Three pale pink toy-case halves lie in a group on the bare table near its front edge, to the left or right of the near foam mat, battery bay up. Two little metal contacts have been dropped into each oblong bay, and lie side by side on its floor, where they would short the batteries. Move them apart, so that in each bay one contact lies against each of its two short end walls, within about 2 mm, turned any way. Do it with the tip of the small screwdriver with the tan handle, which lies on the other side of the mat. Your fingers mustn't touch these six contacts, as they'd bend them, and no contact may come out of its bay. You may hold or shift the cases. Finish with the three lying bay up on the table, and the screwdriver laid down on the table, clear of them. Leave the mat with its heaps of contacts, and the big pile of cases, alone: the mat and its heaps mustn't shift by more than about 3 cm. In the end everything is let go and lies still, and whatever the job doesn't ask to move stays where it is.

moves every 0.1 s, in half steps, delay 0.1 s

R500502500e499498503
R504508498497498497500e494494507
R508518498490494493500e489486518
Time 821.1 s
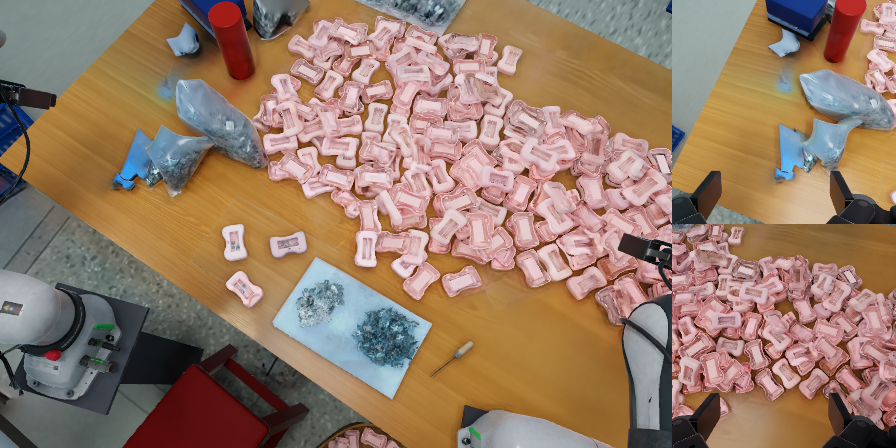C571 R621681302512588546596502471089e561636163 L366681373511588546596502473090e338637225

R515530495483490488500e479476532
R523544492476486482500e470466549
R534558487468482479500e460454567
R541572483461478478500e455446585
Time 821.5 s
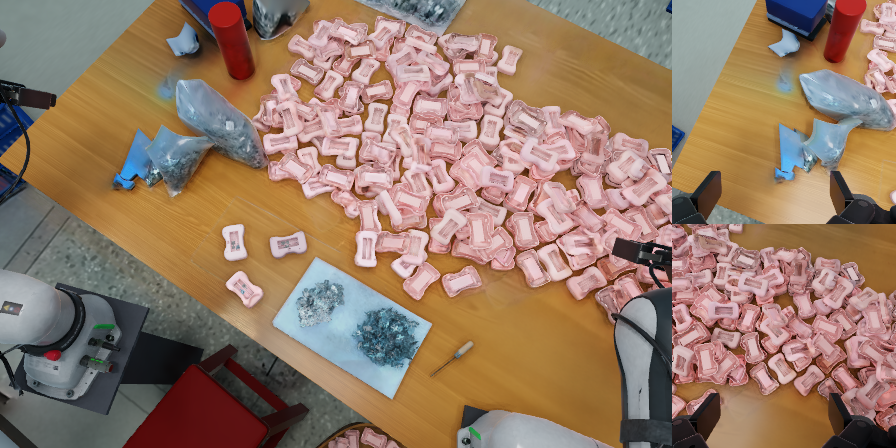C571 R621685302513590542597496477089e560634166 L366681373511588546596502473090e338637225

R544582480455474479500e456440600
R544594475450470481500e462436612
R541602470445464486500e469434623
R538610463441460492500e477436632
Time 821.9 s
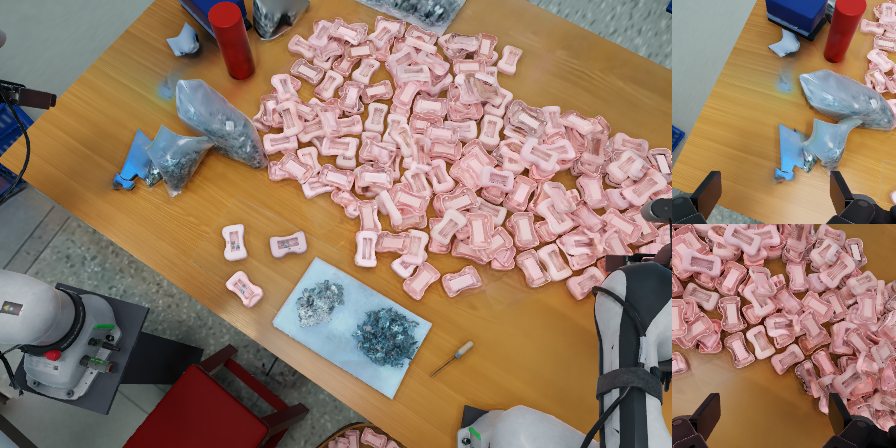C571 R626697298520595525598482493089e554627177 L366681373511588546596502473090e338637225

R533618456439454497500e488438640
R526622451437450507500e501440645
R517628446437446516500e516444649
R505630440439444526500e532448650
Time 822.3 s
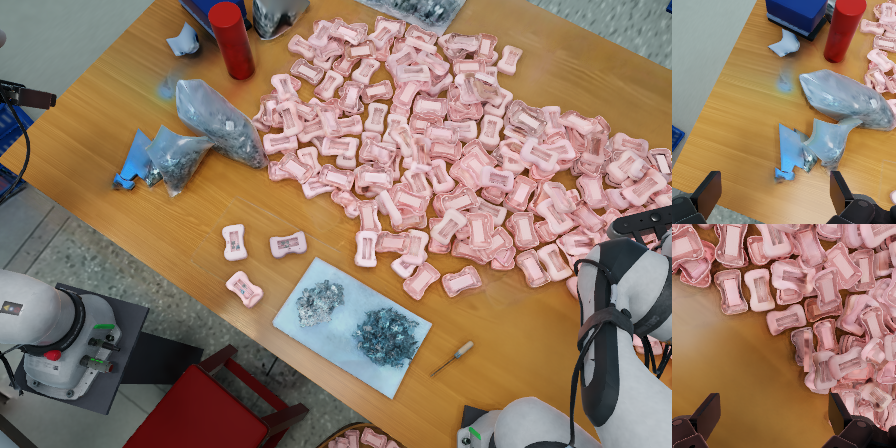C571 R630715291520598499595480523089e552619195 L366681373511588546596502473090e338637225

R492630440442442536500e549454649
R478628438446440545500e566460643
R463624440450438554500e581466637
R449616442458436561500e596472627
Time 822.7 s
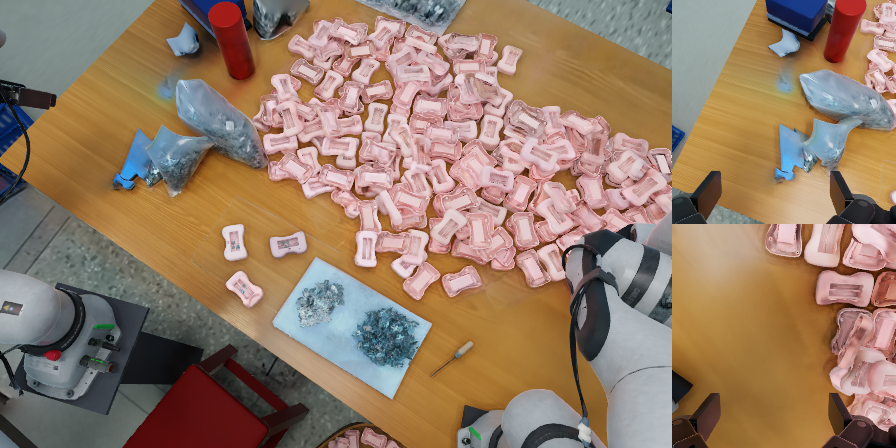C571 R630735280511596474584505554089e556613215 L366681373511588546596502473090e338637225

R434608449464436570500e610478614
R422598455474438576500e621486598
R410586462481440582500e630492585
R399574472489442585500e636498569
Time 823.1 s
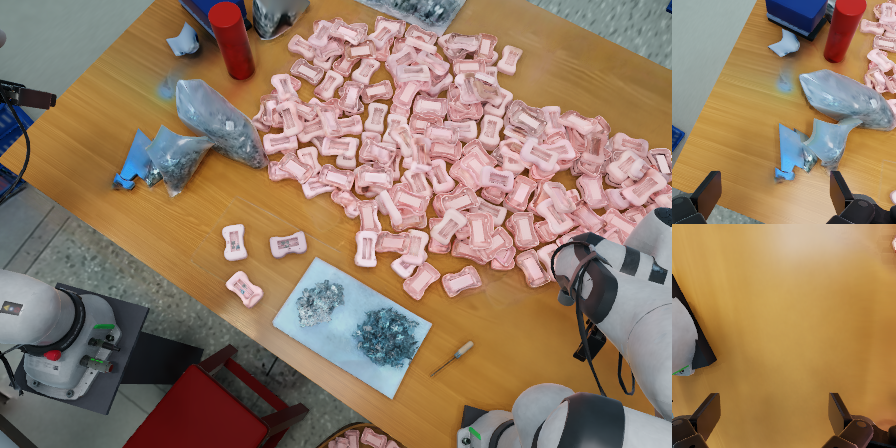C571 R621752269494589456554540574089e569610230 L366681373512588546596502473090e338637225

R393560483498444587500e639502552
R387546495507446587500e638508535
R386532506514450586500e635512521
R387520513518454582500e630516510
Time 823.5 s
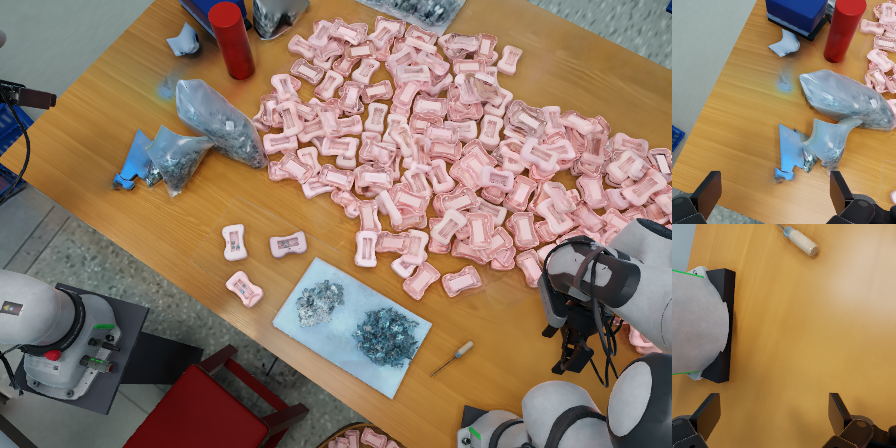C571 R607762264475582449509555583089e585610238 L366681373512588546596502473090e338637225

R392506519523456578500e624518497
R397494530528458575500e620520484
R405482537534462573500e617522472
R415476544534468568500e608522466
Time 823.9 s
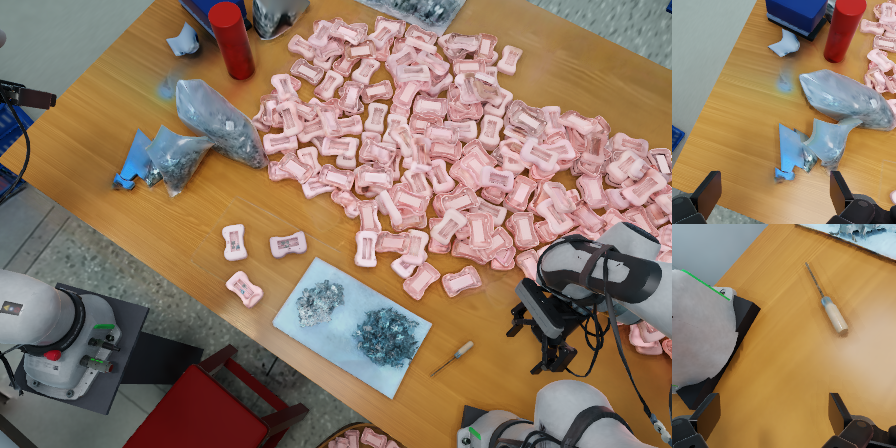C571 R592764265460575447469543585089e600612238 L366681373512588546596502473090e338637225

R423470542532474560500e595524463
R433466540531478552500e582522462
R442466536529480544500e566520463
R454466530526484537500e554516464
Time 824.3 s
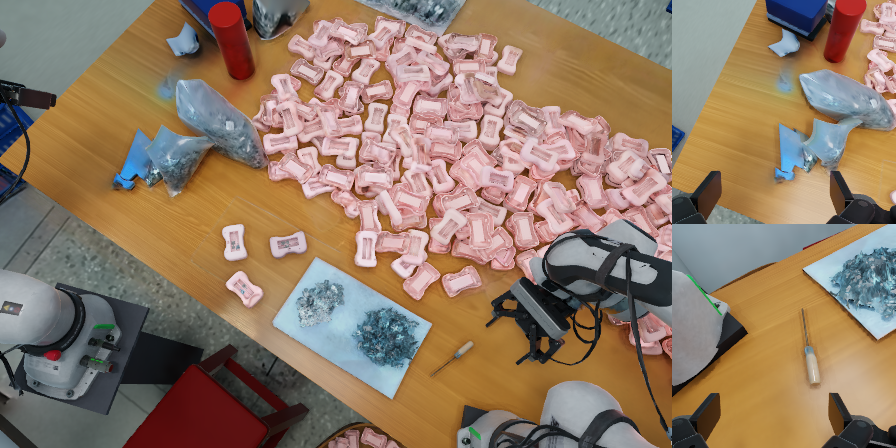C571 R583762270448571452447518583089e611615235 L366681373512588546596502473090e338637225

R465470525521488530500e541514470
R475476518513494523500e529510478
R484480512507498515500e519506484
R487484506502500510500
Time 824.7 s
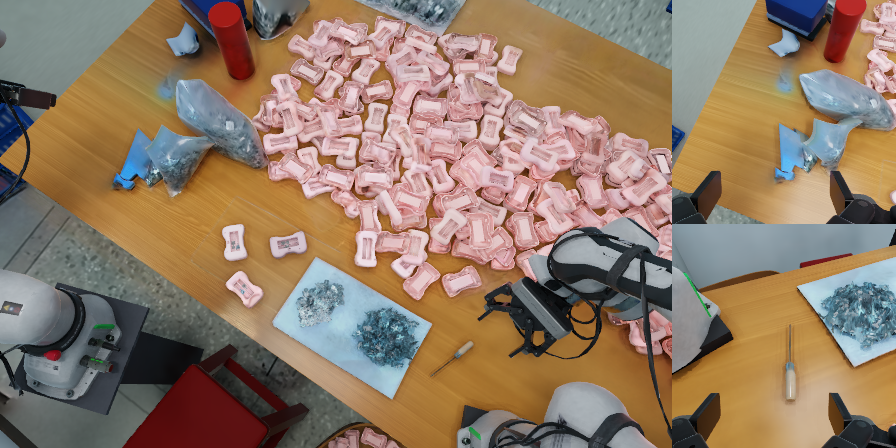C571 R578759273443569455441504580089e617616231 L366681373511588546596502473090e338637225

R491486504502500508500
R492486502502500508500
R492488502501500506500
R493488503501502506500
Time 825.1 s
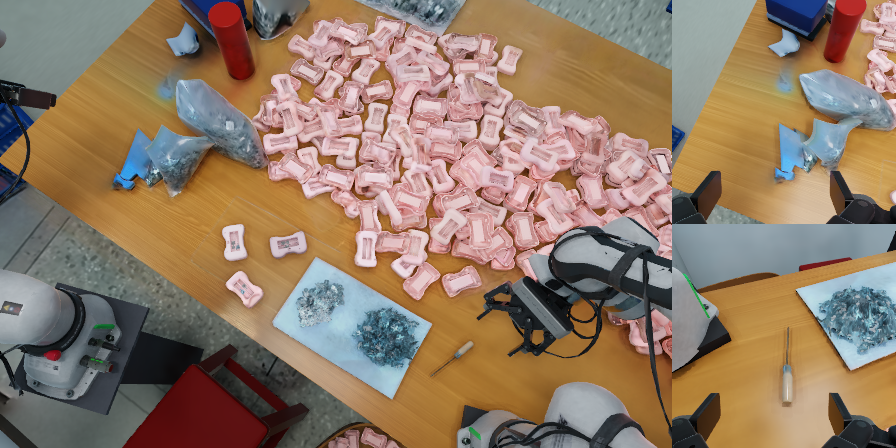C571 R578758274442568455440502580089e618617231 L366681373511588546596502473090e338637225

R495492503
R496496502
hold
hold
